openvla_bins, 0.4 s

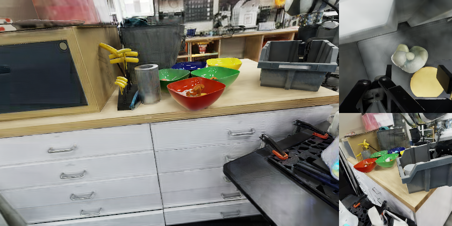R 695 -269 856, 16 90 40, -73 38 -57, 67. Camera 309, -8 -88 -48

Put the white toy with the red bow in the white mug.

88 120 115 134 99 142 140
